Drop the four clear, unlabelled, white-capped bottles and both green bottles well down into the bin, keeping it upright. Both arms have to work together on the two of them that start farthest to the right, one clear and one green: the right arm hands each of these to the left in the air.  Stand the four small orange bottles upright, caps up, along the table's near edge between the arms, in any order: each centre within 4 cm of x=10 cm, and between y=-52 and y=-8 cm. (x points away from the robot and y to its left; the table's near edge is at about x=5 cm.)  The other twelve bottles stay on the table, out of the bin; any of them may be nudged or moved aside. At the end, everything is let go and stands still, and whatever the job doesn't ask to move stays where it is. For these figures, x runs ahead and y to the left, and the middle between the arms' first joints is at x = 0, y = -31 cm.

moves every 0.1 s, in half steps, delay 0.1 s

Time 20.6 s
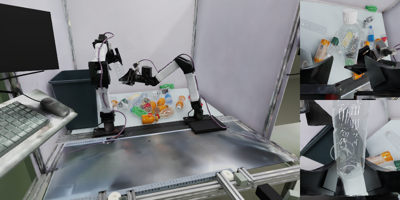C522 R438584557404490525515556581055 L432560563521554582592462501086

L503516548506494504500
L499506542508492504500
L498502536508494502500
L498504534508494502500
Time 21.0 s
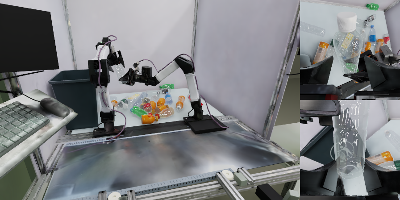C522 R438584557404490525515556581055 L434564570521555581593464500086

L496506530506494502500
L498506526504494502500
L498502524504494500500
L497504524504494500500
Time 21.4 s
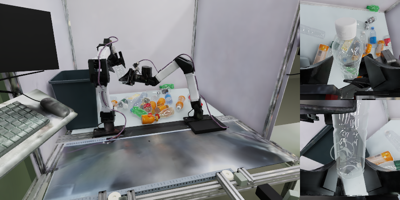C522 R438584557404490525515556581055 L435566573520554582593464500086

L497506522
L497506518
L497500514
L495498510
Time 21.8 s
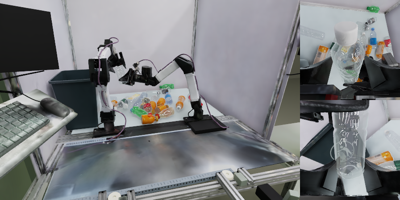C522 R438584557404490525515556581055 L435567576520554582593464500086

L496496506
L496496506
L496498504
L496498504
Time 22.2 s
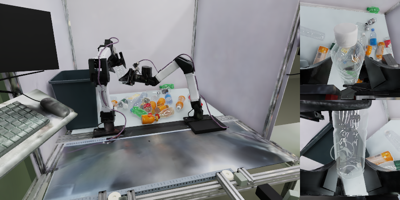C522 R438584557404490525515556581055 L435567576520553582593464501086

L496498502500498500460
L498498502500498500460
L500498500500500500460
L500498500500500500460
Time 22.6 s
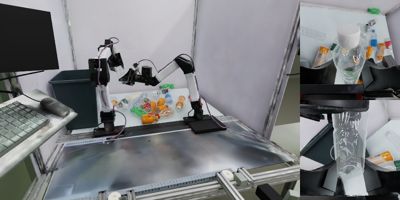C522 R438584557404490525515556581055 L435567577518553583594465502056

L500498500500500500460
L500498500500500500460
hold
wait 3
R500500500500500500532
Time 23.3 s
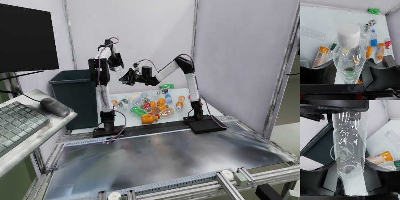C522 R438584557404490525515556581055 L435567577518553583593465502056

R500500500500500500532
R498500500500500500530
L500496498
L500494496
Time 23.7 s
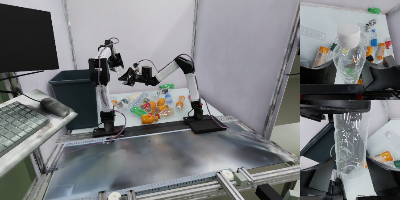C522 R438584557404490525515556581085 L435568577518553583593465502056

L500494496
L500494496
R528502494 L494486496504500502490
R557506486 L490476495508498502490
R573506481 L486472495508498502490
R575496485498502500500 L473452490514494507490
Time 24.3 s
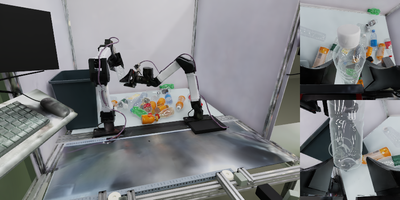C522 R442588556403494525518557580085 L435567577518553583593465502056

R569494490496506496500 L461432486521490509490
R563510494493508490500 L449420483525488514490
R548536503487514477500 L443416476527486516490
R533560510480520465500 L442412472527486518490
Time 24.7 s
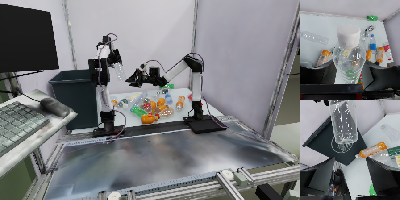C522 R453587553404495527519557580085 L431558577514546588594466503056

R525576514475522456500 L442414468525486520490
R523584509471524450500 L440418464525484520490
R524570505471524450500 L442424460523484521490
R524548503473526454500 L442428458521482521490
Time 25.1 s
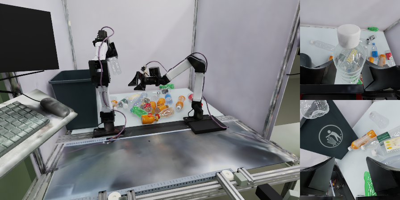C522 R458597554408517535538558572085 L423546574505534594596471506056

R530534500475526456496 L443426454521482523490
R536532496477528456500 L441426454519480523490
R545536493477528452500 L439432450516478525490
R549538491477528452500 L437434446516476525490
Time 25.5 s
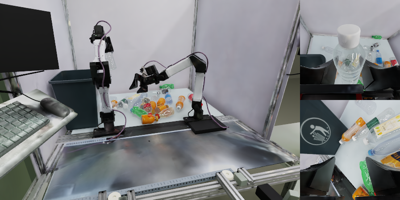C522 R461603553418540541557554561082 L416534569494524597597478512056

R553540487477528450500 L435442444512474527490
R557548486477528448500 L434446442510472527490
R561554484479528447500 L430454441506470528490
R563564482482528443500 L424466441500468528490
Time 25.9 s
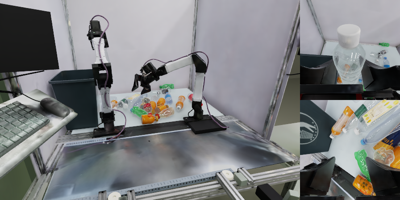C522 R467605551432558544573547550082 L407524562480515597596486522056

R569572482484530439500 L417486443492466528490
R571568482486530439500 L415500447484464527490
R577560483488530439500 L415522453477466523490
R581552483492528439500 L416538459471468518490
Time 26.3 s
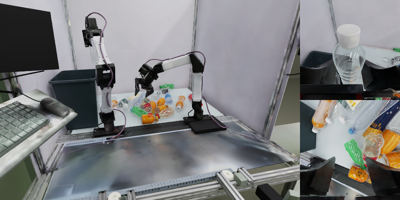C522 R475612547453576545587530540082 L395521554462512592592497538056

R585544485496528438500 L418558469465472510490
R587538483498528438500 L423574479460476503490
R569528490501522452500 L433586486458480497490
R552520497502516466500 L441592488458484493490
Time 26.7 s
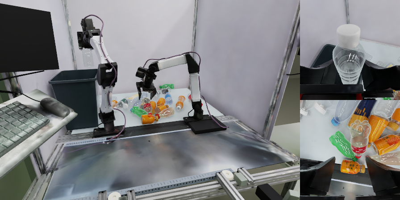C522 R483617544477586545595510530082 L384527549449523583586506551056

R538512504503512478500 L449596487459486489490
R524506507505510484500 L453604487459488485490
R513504509505508488500 L459614489457490481490
R509504509505508490500 L463622490457492477490
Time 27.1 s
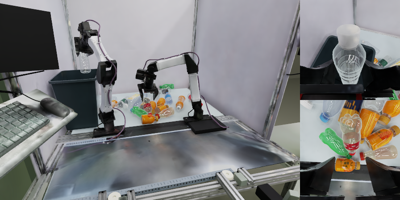C522 R487618543486588545596502527082 L377537548445538575583510555056

R508506506504506492500 L469622488457492475490
R508506504502504494500 L473616486459494475490
R506502502 L481590487469496482490
L485582485471496482490
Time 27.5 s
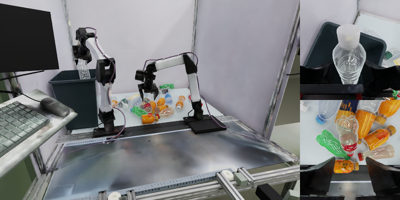C522 R489619544490588547597498524082 L373552547448555565582510556056

L489572483475498484490
L489570483475498484490
L489570485477498485490
L493564486479498485490
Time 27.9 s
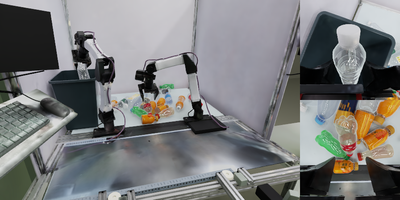C522 R489618545491588547597497524082 L372559546451564560582509557056

L495556488481498487490
L495550486483498489490
L495548486483498489490
L495550486483498489490
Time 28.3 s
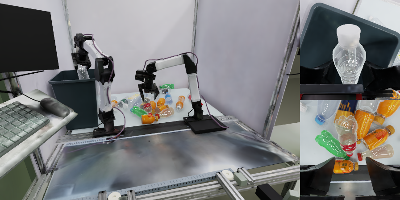C522 R489618545491588547597497524082 L372563546454569556582509557056

L495550486483498487490
L495544488485498489490
L495538488487500491531
L497532488488500493531
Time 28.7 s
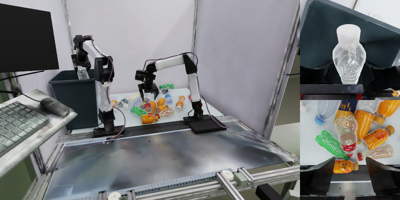C522 R489618545491588547597497524082 L372566545455572554582508557057

L497530488490500493528
L497528488490500493500
L497530488490500493500
L499524490490500495500
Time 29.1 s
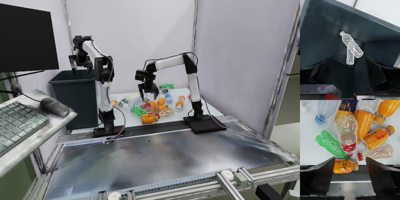C522 R489618545491588547597498524082 L371567545456573552581508558086

L500518494492502498500
L500508498
hold
hold
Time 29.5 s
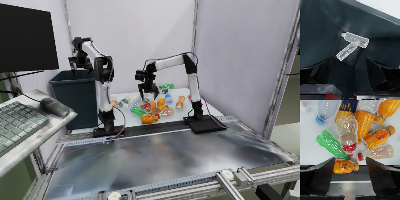C522 R488618545490588547597498524082 L371570544457575550582509557086

hold
hold
hold
L512472507505496510500
L523448513511492521500
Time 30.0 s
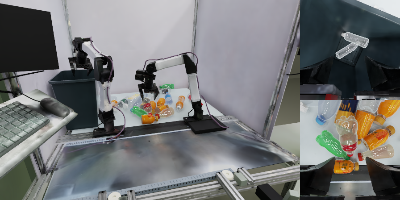C522 R488618545490588547597498524082 L371570544457576549582509557086

L535424518518486527500
L545400519528484532500
L548382509538478534500
L548376503544476533500
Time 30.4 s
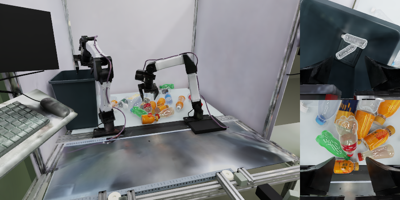C522 R488618545490588547597498524082 L378566548451572550581516556086

L548382503546476529500
L550392505549476523500
L554404509549476517500
L558412510547478513500
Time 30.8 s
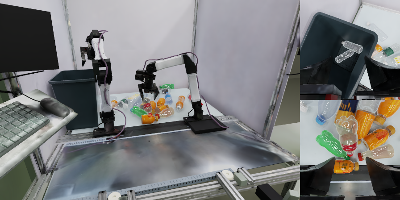C522 R488618545490588547597498524082 L388553550441557557577519561086

L561428514544482509500
L561444518538484504500
L561460522532486500500
L560478528524490500500
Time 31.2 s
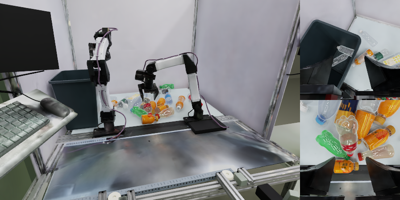C522 R488618544490588547597498524082 L400547555439546564577515562086

L560494532516492499500
L560506534510494499500
L560516536506494500500
L560522536504494500500
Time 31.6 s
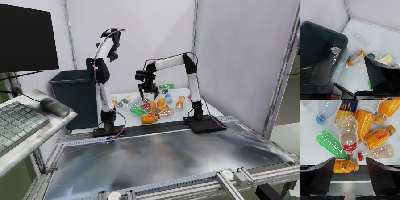C522 R488618544490588547597498524082 L412548561441544568578513561086

L558522536504494500500
L554526537504492500500
L552530539504490500500
L550530541504488500500
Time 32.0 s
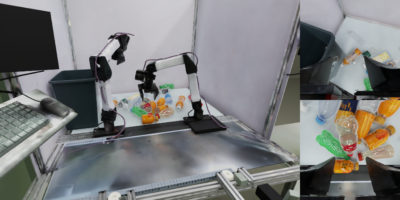C522 R488618544490588547597498524082 L423555569441546567579516558086

L541534547504486498500
L533536552504482496500
L525536552506480496500
L515538555506478494500
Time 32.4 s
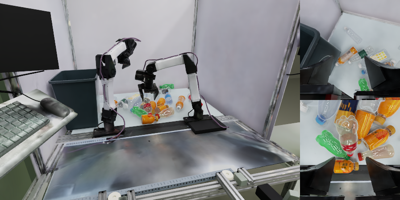C522 R488618544490588547597498524082 L430564577439549563578519560086

L507542555508478493500
L499542554508476493500
L489542555509474491500
L478542561511472489500
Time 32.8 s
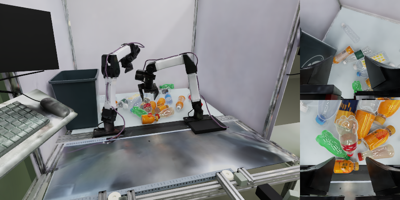C522 R488618544490588547597498524082 L433574586436552556573520565086

L474544561511472487500
L470548558511472487500
L470550558513472485500
L470550556513472483500
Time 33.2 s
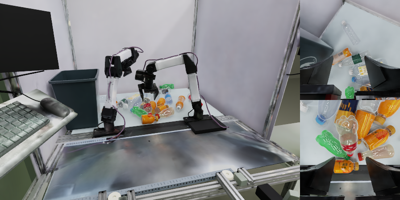C522 R488618544490588547597498524082 L428584594431555547565519574086

L465552554513472483500
L461550552513472483500
L459550550513474485500
L455550547513474485500
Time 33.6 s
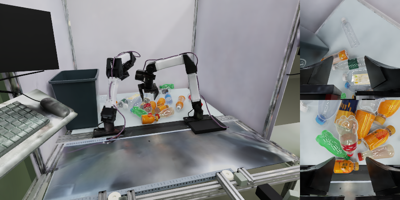C522 R488618544490588547597498524082 L422595602428559538556516582086

L453552545513474485500
L451552543515472485500
L447552541515472485500
L445552539515472485500
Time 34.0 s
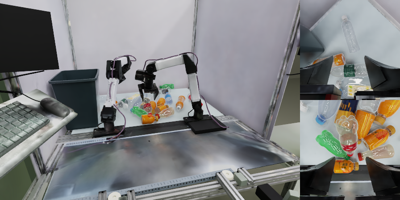C522 R488618544490588547597498524082 L414606607428563529546513588086

L446550537515472487500
L444550533515472487500
L446546529513474489500
L452540523513478489500
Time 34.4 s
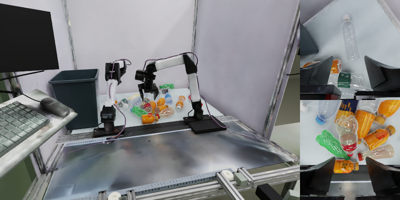C522 R488618544490588547597498524082 L404616611428566520535509593086

L461530522513480491500
L477514517512486493500
L483508515512488495500
L485506513512488497500
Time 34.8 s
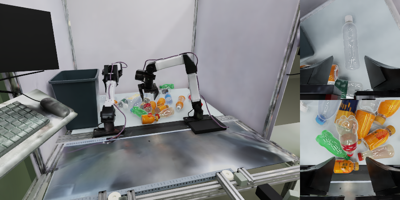C522 R488618544490588547597498524082 L398623612429569515527507596086

L483508513510488497500
L479510511508488497500
L479510509508490497500
L482506507508490497500
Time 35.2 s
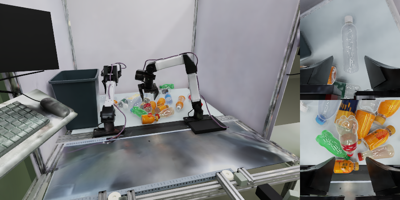C522 R488618544490588547597498524082 L396625613430570514524505597086

L486504507508490499500
L486506507506490498500
L490506505506492498500
L492500505506494498500
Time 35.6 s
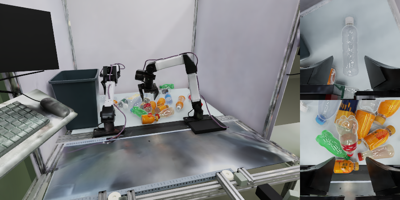C522 R488618544490588547597498524082 L394627614430570513522504598086

L494494502506494498500
L498492502506494500500
L498492502506494500500
L498492502506494500500
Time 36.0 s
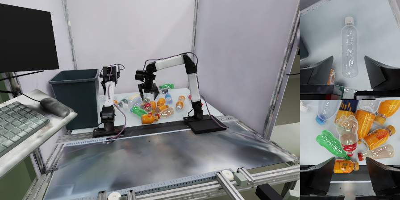C522 R488618544490588547597498524082 L393628614431571513521503598086

L498492502
L498492502
L498492500
L498494498
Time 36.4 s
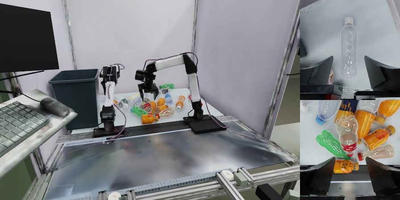C522 R488618544490588547597498524082 L393627615430571513519500598086

L498498496
L498498496
hold
hold
